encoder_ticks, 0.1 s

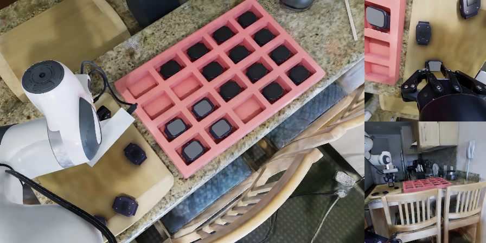R joints 28 10 -10 -113 2 124 -35, 561 187 48, 0 0 -100, -77 63 0, 42. Camera 308 -38 848, 35 0 -94, 0 -100 0
2363,2163,1936,757,2074,3463,1651,42

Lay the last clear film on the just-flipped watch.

2363,2163,1937,758,2074,3461,1652,32
